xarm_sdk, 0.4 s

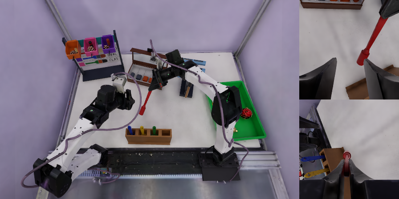R 336 44 206, -2 86 -51, 64 -38 -67, 7. L 268 155 210, 73 -44 -53, -39 -90 21, 51. Camera -157 29 973, 48 2 -88, 0 -100 -3
right.set_servo_cartesian([335.9, 44.3, 206.5, -127.1, -32.8, 23.9])
right.set_gripper_position(65)
left.set_servo_cartesian([267.6, 155.0, 209.8, 158.1, -55.1, -5.1])
left.set_gripper_position(494)

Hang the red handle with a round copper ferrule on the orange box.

right.set_servo_cartesian([375.1, 61.9, 202.5, -116.2, -26.2, 15.3])
right.set_gripper_position(0)
left.set_servo_cartesian([237.5, 159.2, 171.7, 178.3, -48.7, -31.6])
left.set_gripper_position(498)
